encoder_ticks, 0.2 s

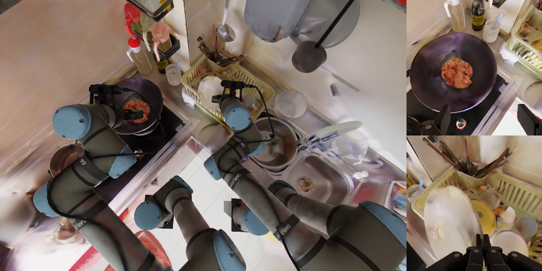R joints -48 -76 -123 -38 67 38, 519 -80 310, 65 4 -76, -2 -100 -7, 4. L joints -45 -54 -109 -86 72 40, 375 294 426, 47 0 -88, 2 -100 1, 88. Camera 96 -1 1095, 29 1 -96, 4 -100 0
1507,1187,648,1615,2814,2478,4,1531,1428,805,1070,2870,2498,88

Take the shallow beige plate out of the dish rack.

1535,1217,610,1637,2854,2653,0,1531,1428,805,1070,2870,2498,88
